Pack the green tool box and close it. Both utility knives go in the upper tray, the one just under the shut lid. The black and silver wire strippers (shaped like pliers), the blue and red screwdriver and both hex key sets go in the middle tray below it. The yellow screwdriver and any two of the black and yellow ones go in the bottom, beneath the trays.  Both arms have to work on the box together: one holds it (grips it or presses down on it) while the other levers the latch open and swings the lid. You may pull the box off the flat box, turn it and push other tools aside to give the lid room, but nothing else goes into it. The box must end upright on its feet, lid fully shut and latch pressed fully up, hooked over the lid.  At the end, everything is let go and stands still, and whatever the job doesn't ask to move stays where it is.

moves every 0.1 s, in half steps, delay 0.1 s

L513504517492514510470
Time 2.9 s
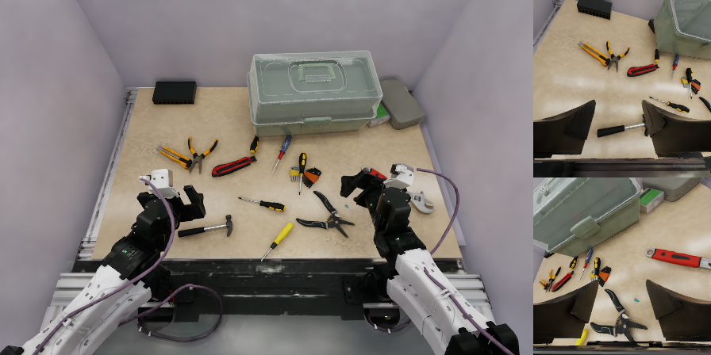C561 R567683348500531595589544485093 L439680335501539592598481507093

L524508536487530521470
L542512563476550534479
L560496584476568538500
L578478599481582538500
L583474603483590538500
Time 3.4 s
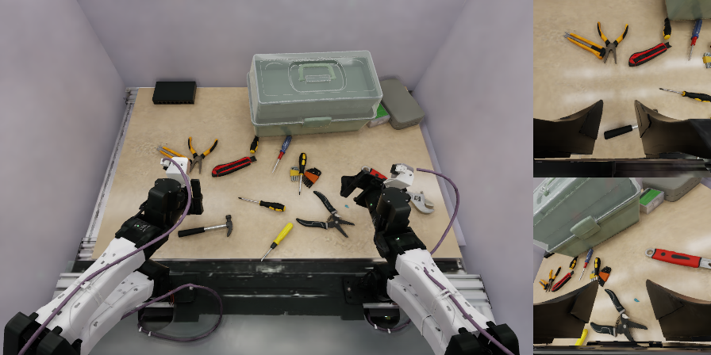C561 R567683348500531595589544485093 L442688342508560580600498492063

L583476603486594533500
L579482601486596529500
L576494598485600518500
L576506594483604511500
L573510582482602504500
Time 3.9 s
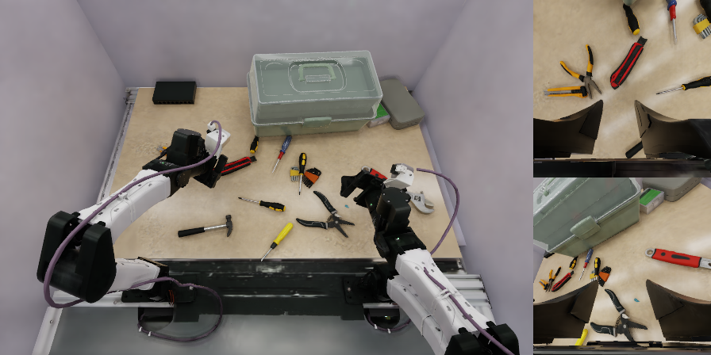C561 R567683348500531595589544485093 L456688364531576558581511443063

L571508569483598500500
L560502546486584497500
L548500527487570495500
L528498503489548496500
L516494491491530495500
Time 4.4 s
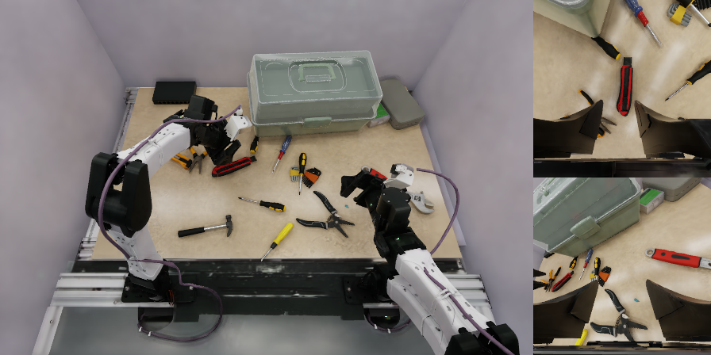C561 R567683348500531595589544485093 L467691379549581531546506411063

L508494484494518494500
L505490487496512494500
L506488494498508493500
L505488498500506494500
L506488500500506494500
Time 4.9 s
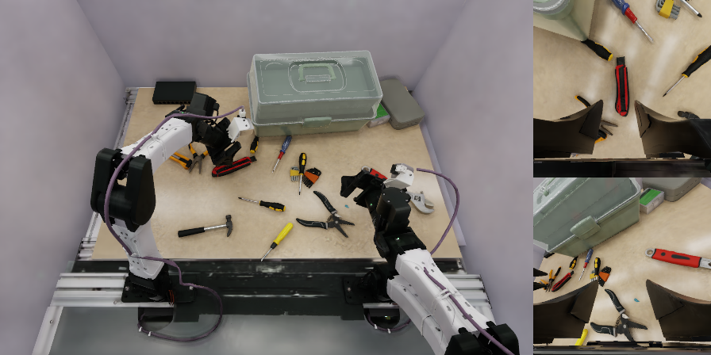C561 R567683348500531595589544485093 L468692378552582523538502407063

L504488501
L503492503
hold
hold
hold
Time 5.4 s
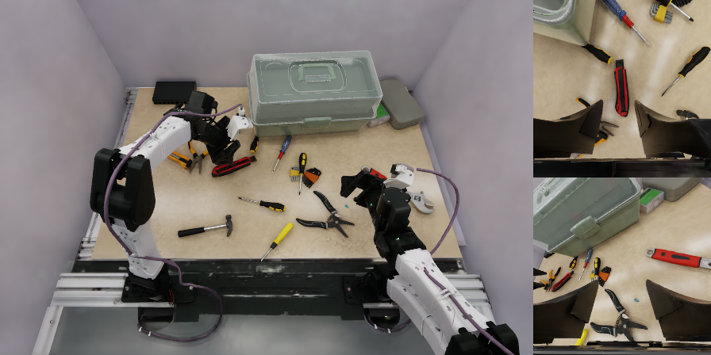C561 R567683348500531595589544485093 L469690378555581522536502407063

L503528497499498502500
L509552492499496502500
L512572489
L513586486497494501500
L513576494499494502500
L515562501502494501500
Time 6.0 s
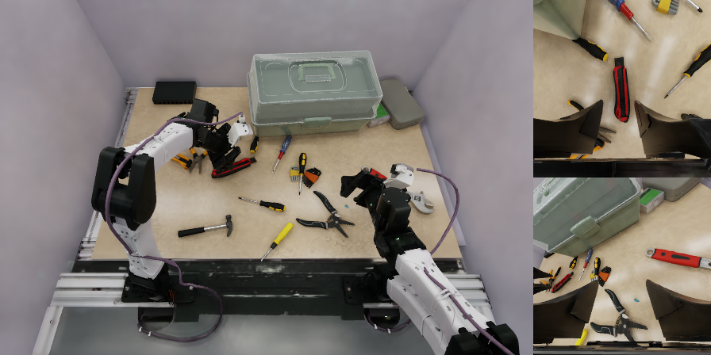C561 R567683348500531595589544485093 L469698376555581522536501407063

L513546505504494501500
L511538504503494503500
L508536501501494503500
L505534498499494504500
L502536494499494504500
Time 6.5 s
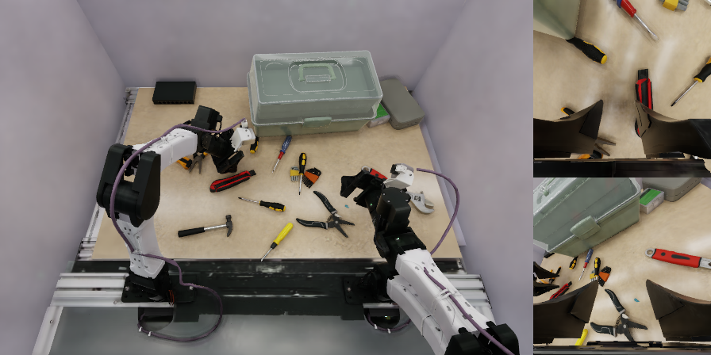C561 R567683348500531595589544485093 L471704378556579524536502407063

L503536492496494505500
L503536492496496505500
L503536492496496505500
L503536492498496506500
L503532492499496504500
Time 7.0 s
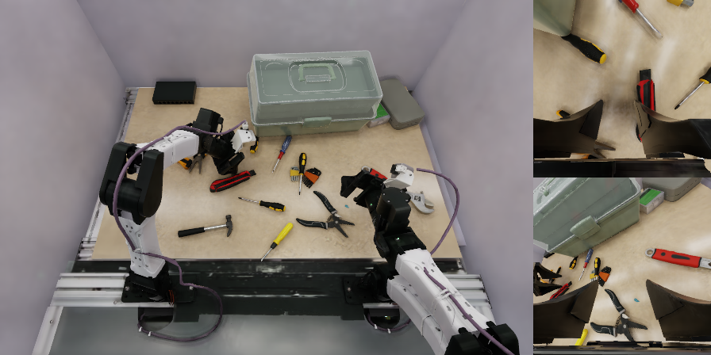C561 R567683348500531595589544485093 L471706378556580523536502407063

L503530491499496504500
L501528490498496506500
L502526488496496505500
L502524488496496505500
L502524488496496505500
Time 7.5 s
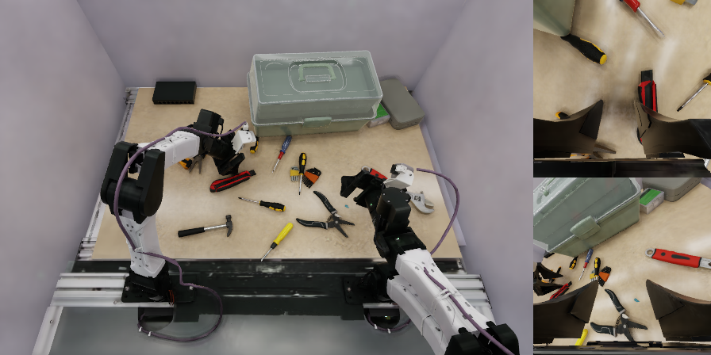C561 R567683348500531595589544485093 L472707379556579524536503407063

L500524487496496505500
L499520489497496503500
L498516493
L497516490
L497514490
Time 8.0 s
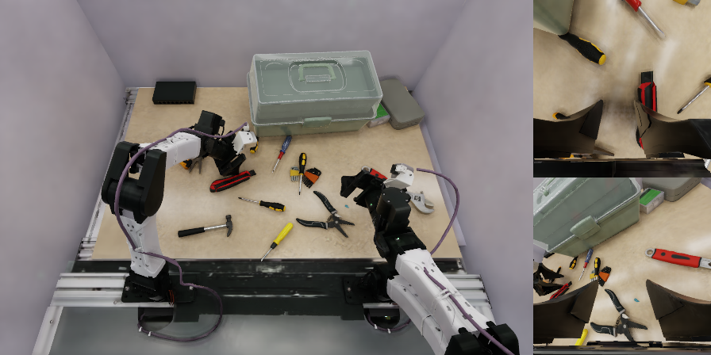C561 R567683348500531595589544485093 L472708378556579525538502408063

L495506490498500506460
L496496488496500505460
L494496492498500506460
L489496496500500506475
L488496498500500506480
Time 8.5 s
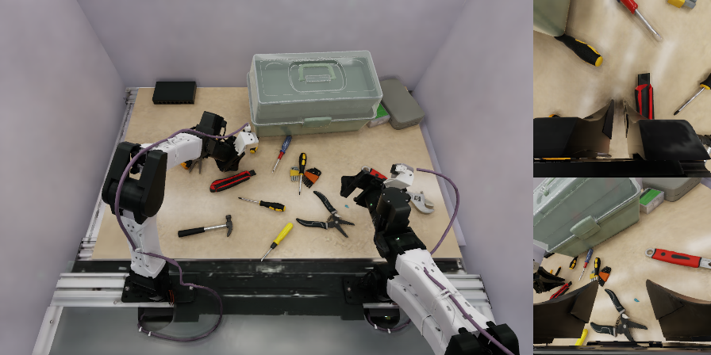C561 R567683348500531595589544485093 L473709377556579524538501408013

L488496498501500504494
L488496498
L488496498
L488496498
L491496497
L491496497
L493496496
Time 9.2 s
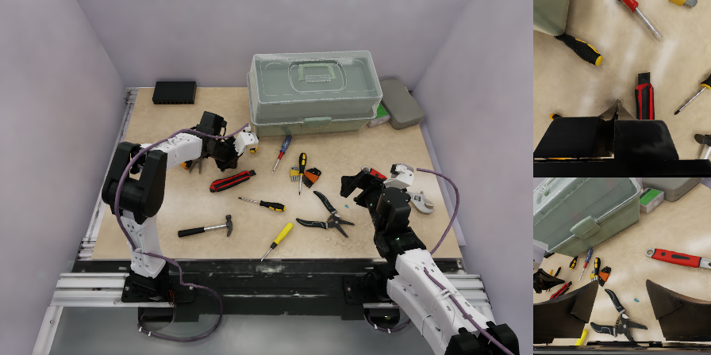C561 R567683348500531595589544485093 L473709377555580524538502408000

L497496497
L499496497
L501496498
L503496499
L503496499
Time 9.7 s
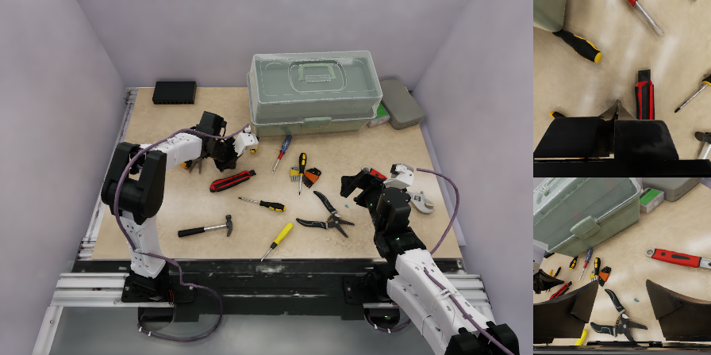C561 R567683348500531595589544485093 L472709377553581524538502407000

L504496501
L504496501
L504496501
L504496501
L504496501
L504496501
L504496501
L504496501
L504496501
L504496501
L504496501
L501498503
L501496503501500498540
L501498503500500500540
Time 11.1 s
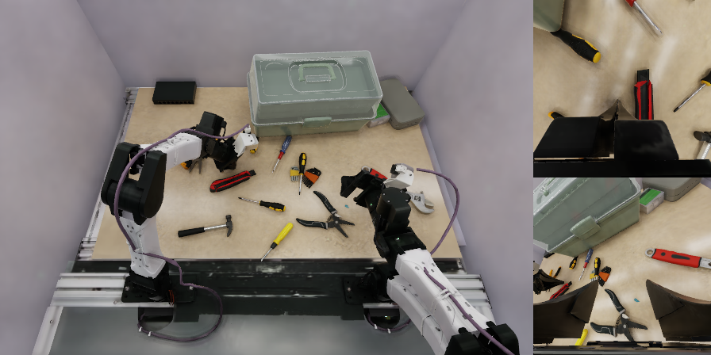C561 R567683348500531595589544485093 L472709376554581523538502407004

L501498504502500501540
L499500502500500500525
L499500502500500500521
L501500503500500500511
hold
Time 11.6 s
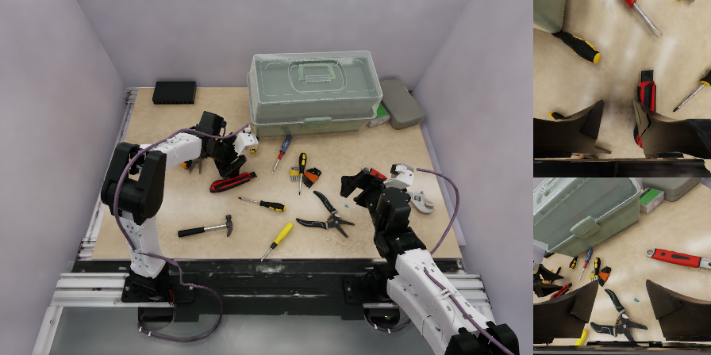C561 R567683348500531595589544485093 L472708376554581523537502407062

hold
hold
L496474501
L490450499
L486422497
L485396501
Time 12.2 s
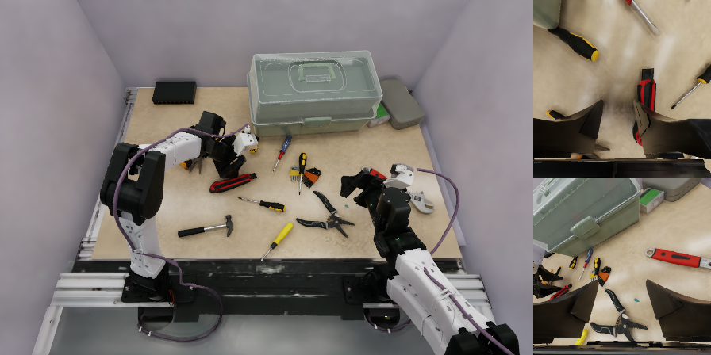C561 R567683348500531595589544485093 L471706375553582522538500408062

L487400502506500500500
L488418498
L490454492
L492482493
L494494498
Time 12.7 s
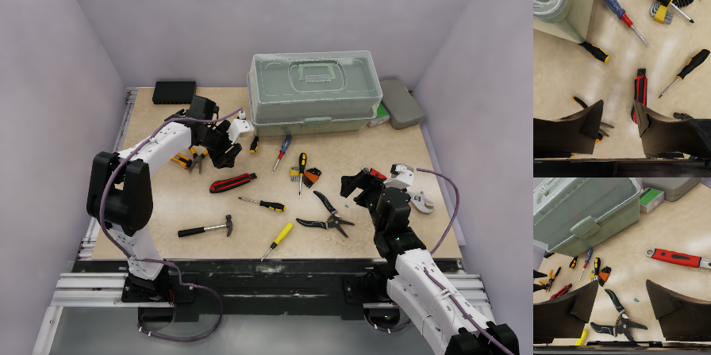C561 R567683348500531595589544485093 L470692375554581524539502408062

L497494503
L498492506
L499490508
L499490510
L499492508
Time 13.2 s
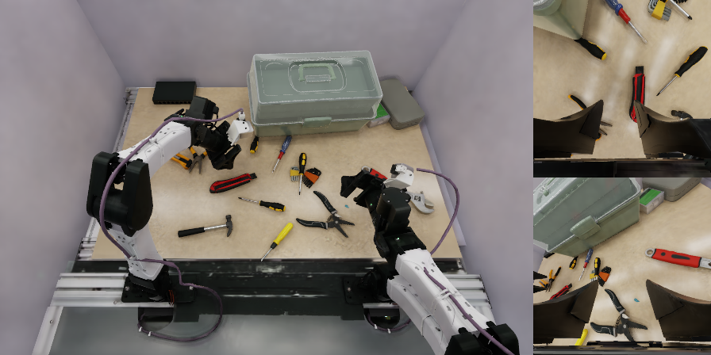C561 R567683348500531595589544485093 L469692374553581523539501408062

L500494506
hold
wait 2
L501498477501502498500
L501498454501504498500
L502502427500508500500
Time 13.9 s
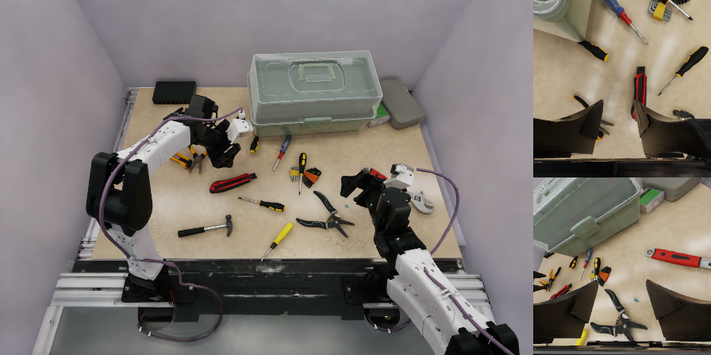C561 R567683348500531595589544485093 L469690374554581524538503408062

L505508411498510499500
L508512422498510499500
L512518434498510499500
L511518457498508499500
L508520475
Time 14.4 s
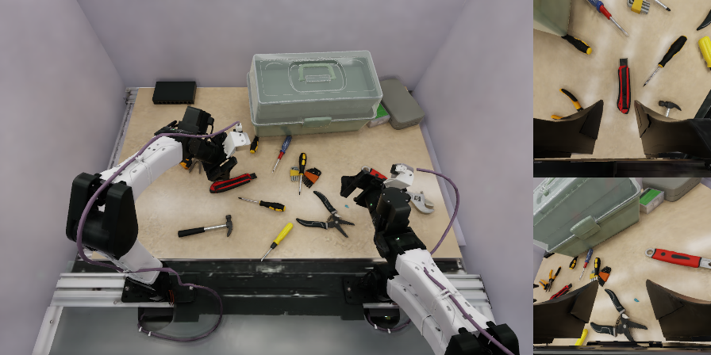C561 R567683348500531595589544485093 L468688362554581523535503406062

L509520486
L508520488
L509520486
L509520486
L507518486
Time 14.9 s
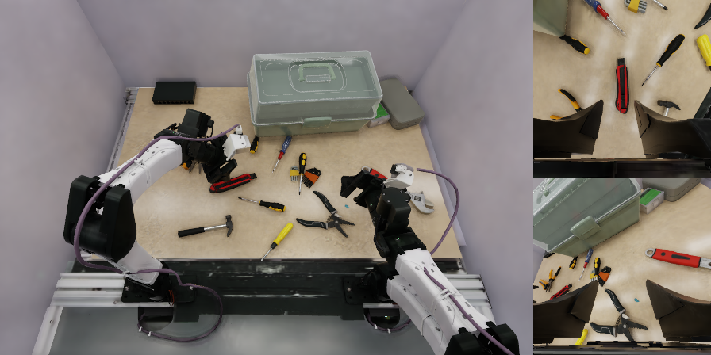C561 R567683348500531595589544485093 L468689361555581523534504406062

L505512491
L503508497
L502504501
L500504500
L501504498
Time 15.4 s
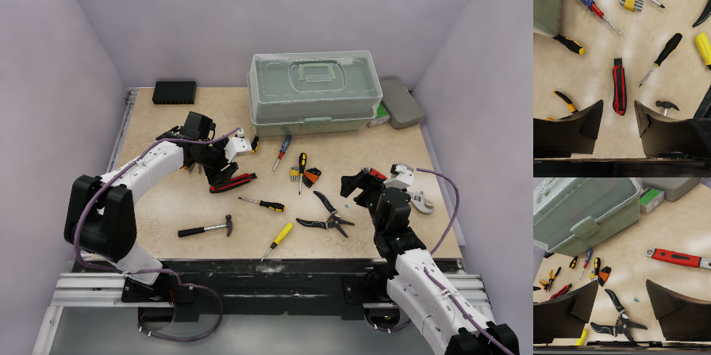C561 R567683348500531595589544485093 L469690360555580522533503406062

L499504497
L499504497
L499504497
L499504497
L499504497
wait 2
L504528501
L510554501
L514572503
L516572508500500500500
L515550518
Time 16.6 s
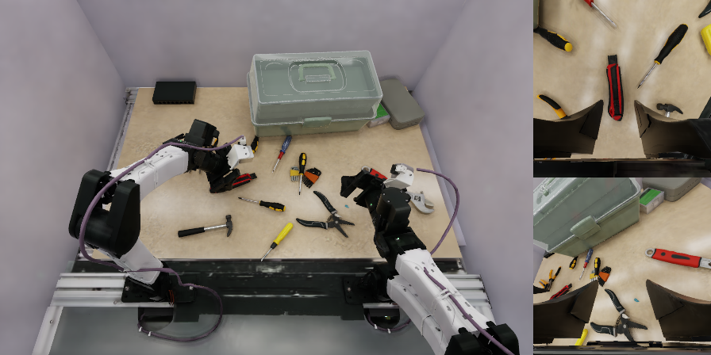C561 R567683348500531595589544485093 L470699358555582518531500405062

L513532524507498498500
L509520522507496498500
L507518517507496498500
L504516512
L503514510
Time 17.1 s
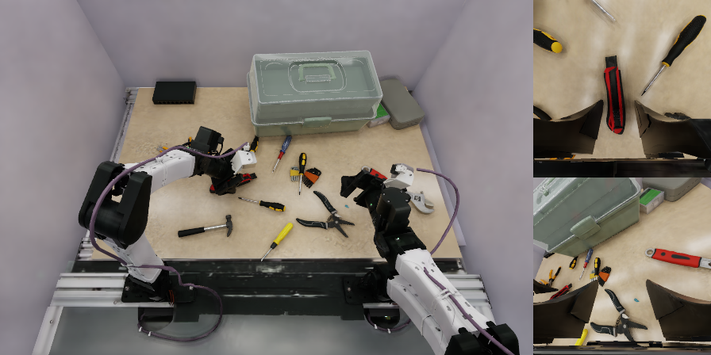C561 R567683348500531595589544485093 L472706359556581519530501405062

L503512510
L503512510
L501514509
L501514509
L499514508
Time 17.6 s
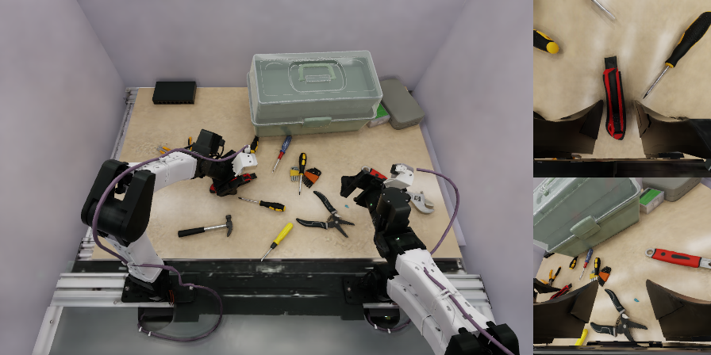C561 R567683348500531595589544485093 L472708359556581519530502405062

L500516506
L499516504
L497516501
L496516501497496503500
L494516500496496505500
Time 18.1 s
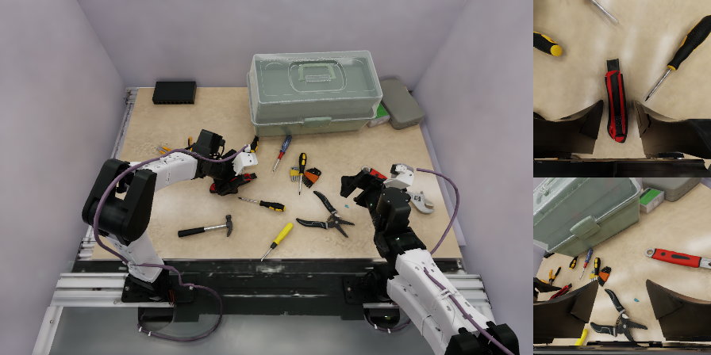C561 R567683348500531595589544485093 L473708361557579521530503405062

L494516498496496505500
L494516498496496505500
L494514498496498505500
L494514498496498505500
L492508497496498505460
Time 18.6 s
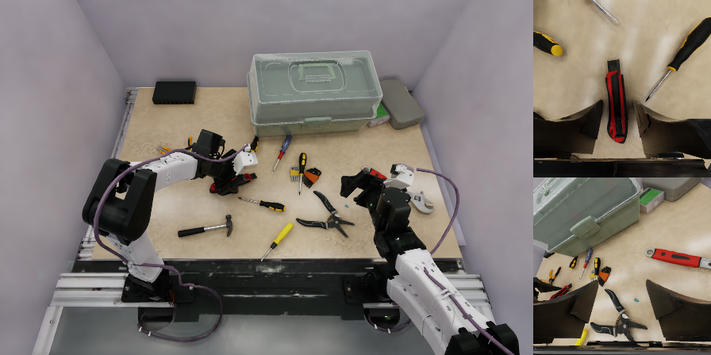C561 R567683348500531595589544485093 L473708361557579521531503405062

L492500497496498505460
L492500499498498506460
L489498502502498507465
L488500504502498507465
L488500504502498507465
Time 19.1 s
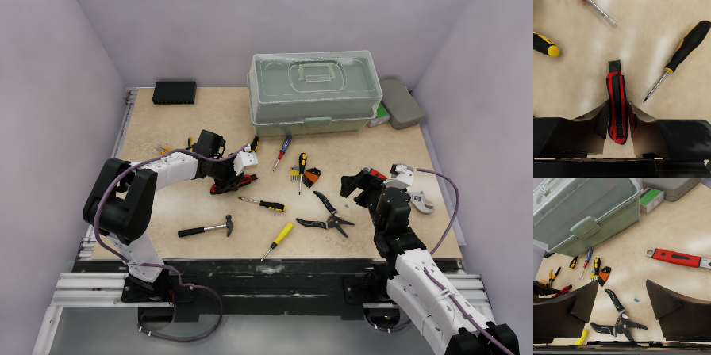C561 R567683348500531595589544485093 L474709360558579520531501405036

L488500504502498507490
L488500504502498507490
L488500504502498507490
L488500504502498507490
L488500504502498507490
L488500504501498509490
L483470500501498509490
L477442499501498509490
L460416493499492508490
L448390491502484505490
L424392488508460503490
L400406489513434500490
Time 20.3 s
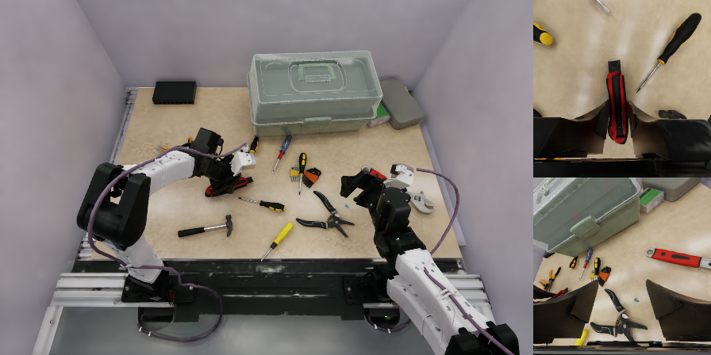C561 R567683348500531595589544485093 L470704356554583517534498406036

L382438480509416499490
L377466470505410498490
L403484488506420496490
L426490506512432496490
L458508524514454496490
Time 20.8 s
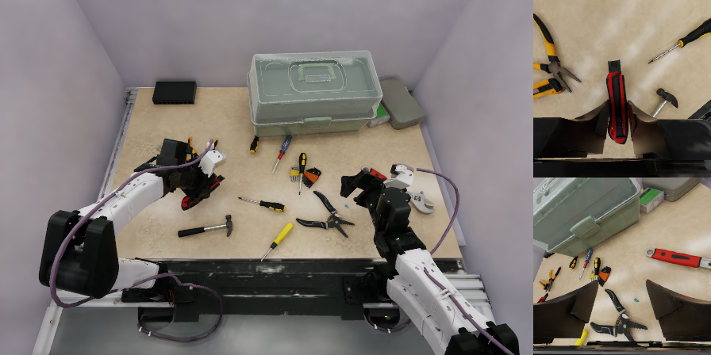C561 R567683348500531595589544485093 L449699348539584538571499429036

L478524533516472497490
L491524539516484497490
L496524543516488497490
L498512544518490498490
L500502544520492496490
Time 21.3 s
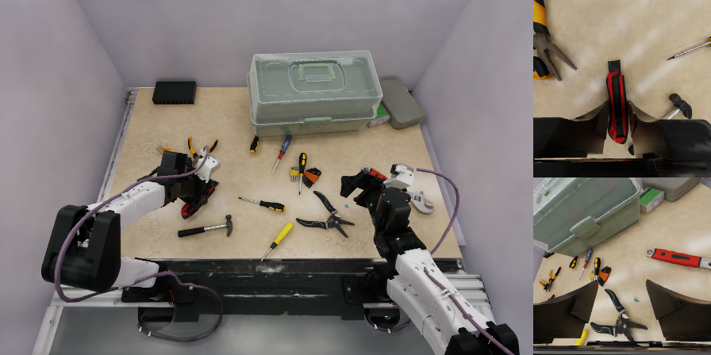C561 R567683348500531595589544485093 L446708348534584542579498439036

L497496533515492499490
L495494521509494499490
L493494514506494500490
L492494510504494499490
L492494510504496499490
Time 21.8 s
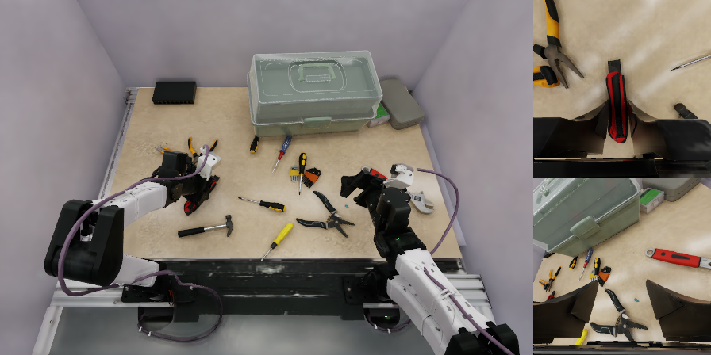C561 R567683348500531595589544485093 L447709352535581547580501440036

L493494508
L493496508
L493496508
L493494508504496501514
L494496506504496501513
L494496506502496501513
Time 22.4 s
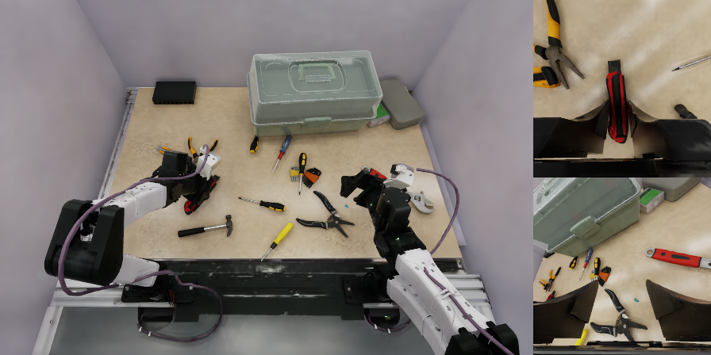C561 R567683348500531595589544485093 L447709353534581548581501441047

L494496504
L495496502
L495496502
L495496502
L493470496
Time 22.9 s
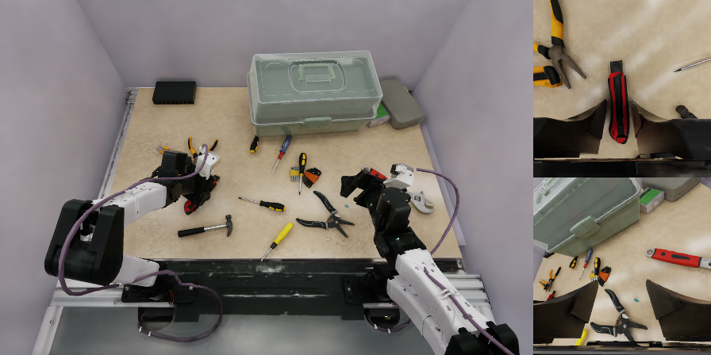C561 R567683348500531595589544485093 L446709353534580549581501442048

L492444491
L508412507505496498500
L529386533513490492500
L566386573520478484500
L593400593522470478500
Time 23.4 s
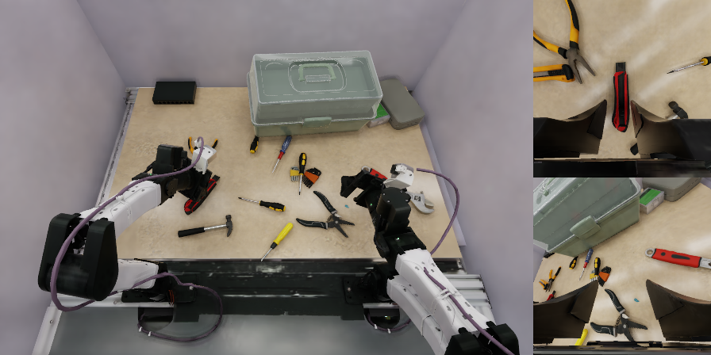C561 R567683348500531595589544485093 L446699354532579552584501446048

L613420609524464472500
L617432627528456469500
L617444640531452458500
L621448647537452447500
L614454643540456444500
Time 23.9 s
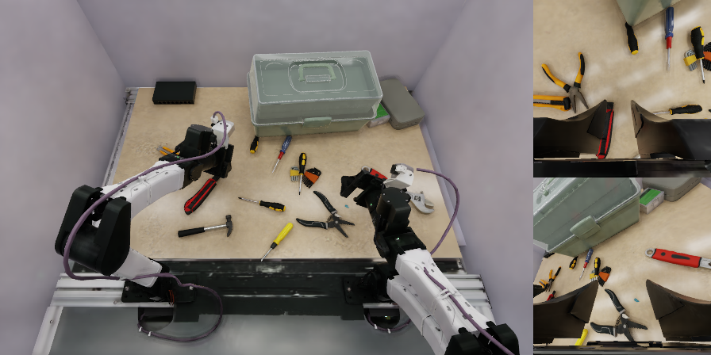C561 R567683348500531595589544485093 L467693374530569566593492465048

L610456635540460444500
L595446617538468452500
L584438601536474455500
L559430573533482467500
L542432550527490477500
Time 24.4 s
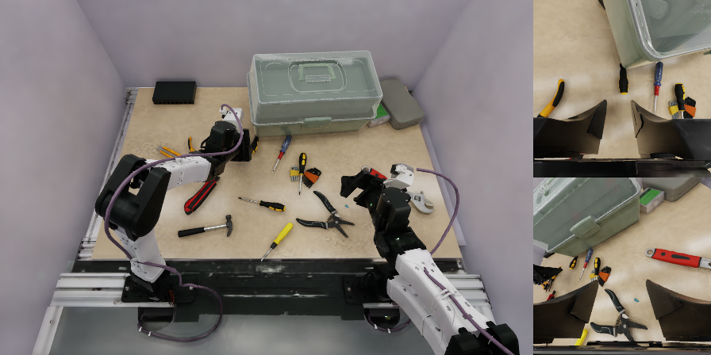C561 R567683348500531595589544485093 L479696389529555578595477481048

L531440534520496484500
L527446526517498489500
L526450522516500491500
L524454521515500493500
L523458519513502492500
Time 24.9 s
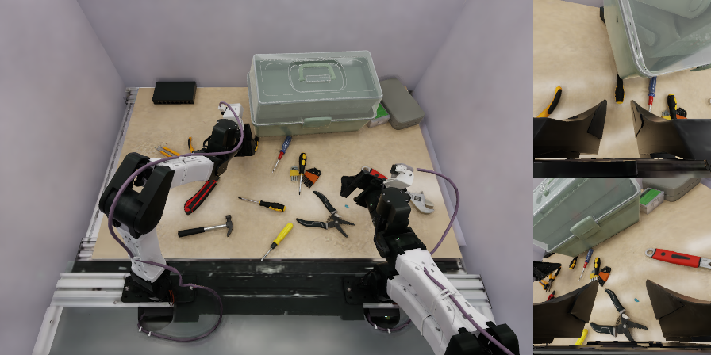C561 R567683348500531595589544485093 L481693392529549582595472484048

L515472512508502494500
L505488504
hold
L499502497
L499502496
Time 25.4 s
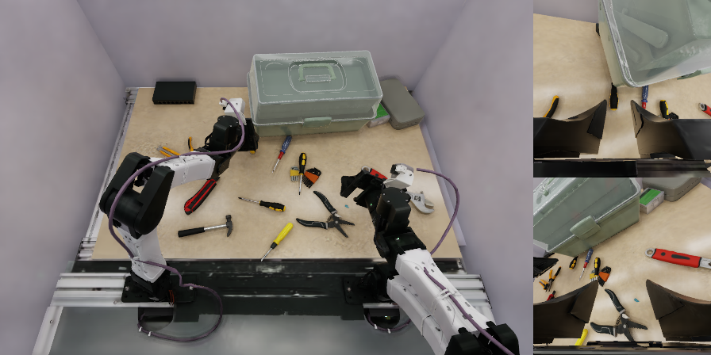C561 R567683348500531595589544485093 L484688395530544585594470482048

L499504496
L499502497
L499502497
L499502497
hold
hold
L499502497
hold
L499502497
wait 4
L502526501
L505548504
L508568507
L510586508
L507578504
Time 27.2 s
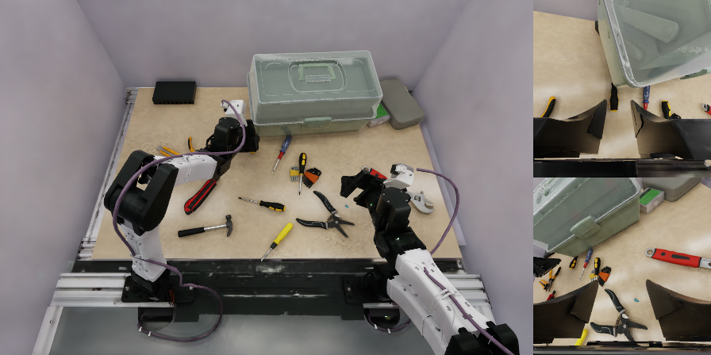C561 R567683348500531595589544485093 L484694395530545584594470482048

L507558504
L508536507
L510530508505498498500
L508536507
L508540507
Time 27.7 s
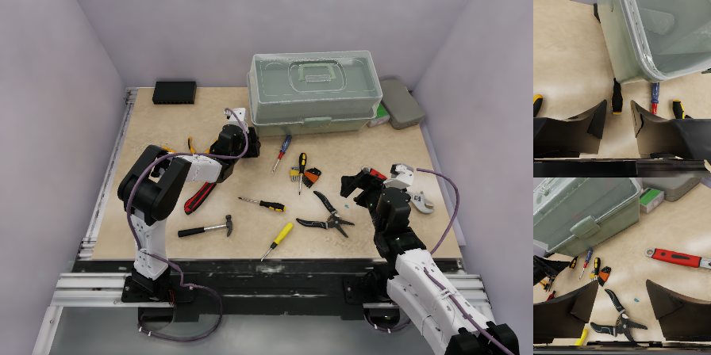C561 R567683348500531595589544485093 L485701396530545584594471482048

L506530506
L505518504
L505506504
L505504504
L505506504
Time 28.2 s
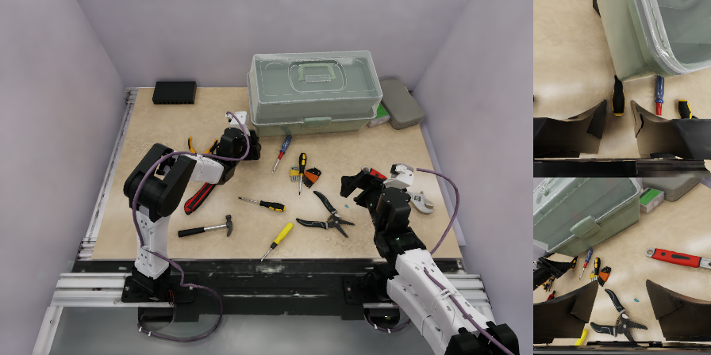C561 R567683348500531595589544485093 L485705397530546584594471482048

L505506504
L503508503503500499460
L502508501502500501460
L499504502502498501464
L498504499499498502473
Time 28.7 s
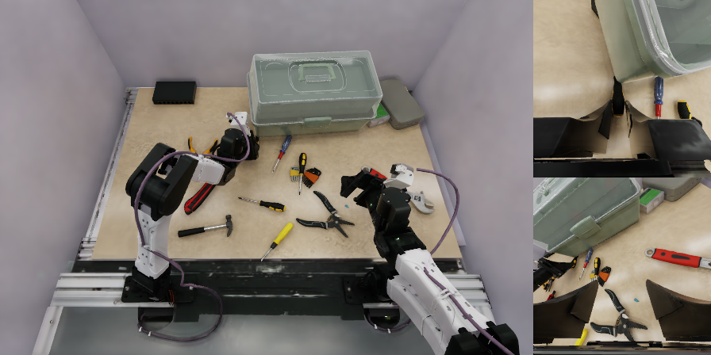C561 R567683348500531595589544485093 L486705397531544584594470482027

L498502499499500502473
L498502499499500502473
L498502499
L498504499
L498502499
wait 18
L488502485
L477500473
L465502460
L460500450
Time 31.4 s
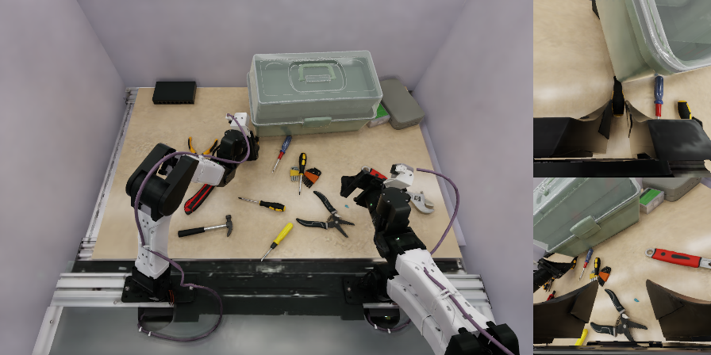C561 R567683348500531595589544485093 L486705396530543585594470482027

L458500450
L454500455
L456496457
L458490456
L464458458
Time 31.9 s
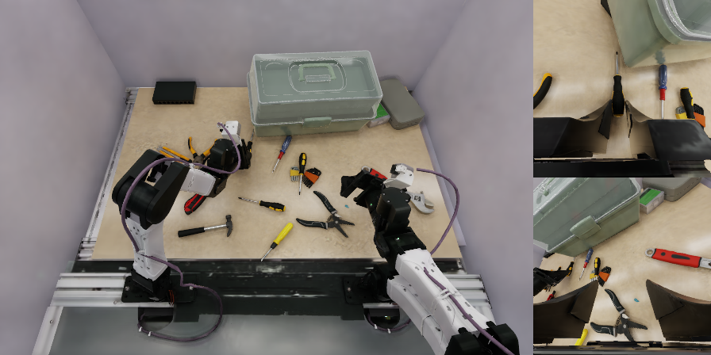C561 R567683348500531595589544485093 L479705388529544585594471482027

L469428462
L442424484501492496490
L415430509506482496490
L414478521506480496490
L431522523501484496490
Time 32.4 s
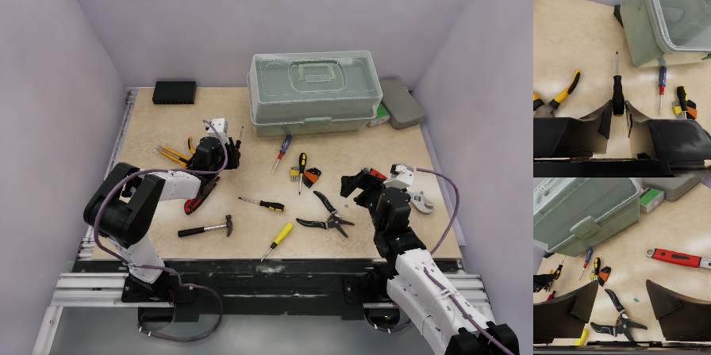C561 R567683348500531595589544485093 L468697384524545586595472488027

L471538517501494496490
L495538520506498496490
L505522521510500495490
L507506523513502492490
L505498516511502493490
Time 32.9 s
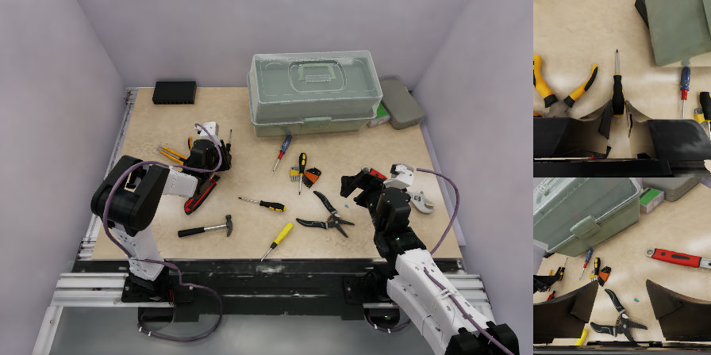C561 R567683348500531595589544485093 L462705386519548586596473495027

L502498511508502496490
L500498506
L501498504
L501498504
L501498504
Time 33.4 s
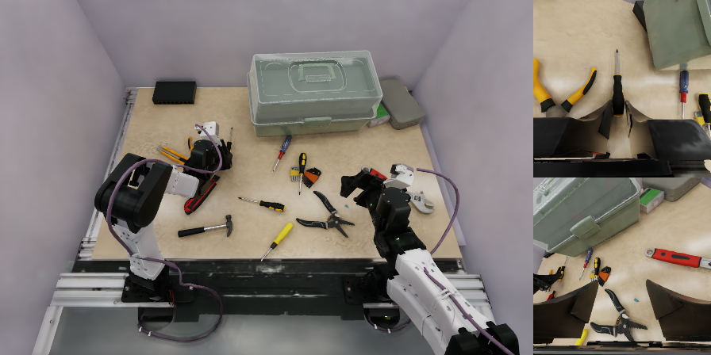C561 R567683348500531595589544485093 L462705388519545587596472494027

hold
hold
hold
hold
hold
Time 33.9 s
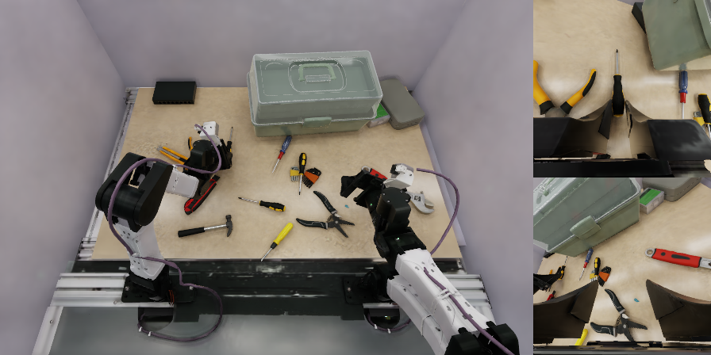C561 R567683348500531595589544485093 L462705388520544587595471493027

hold
R469504521494504498460 L500498500501500498514
R441508543488508498460 L500500500501500498513
R399508577482514496462 L497474490501500498513
R380496603484522497488 L496446482
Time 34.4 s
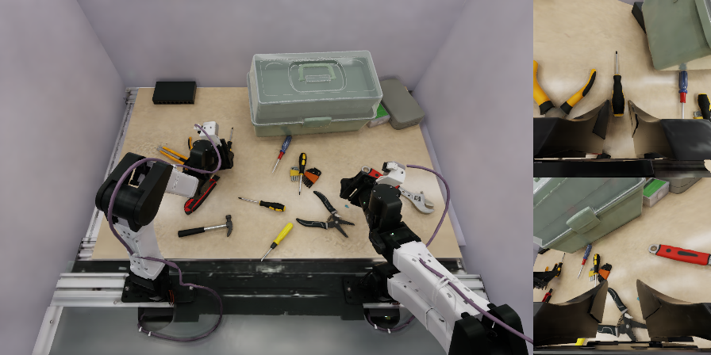C561 R561687350500539592590540484053 L462706388520545587595471493039

R376476620495532496492 L486416461497500501500
R378468621499536496500 L477386445496502505500
R382476614501536490500 L465388429490504509500
R386496603498534480500 L456414413482508515500
R399510586496530473500 L448448400472510520500
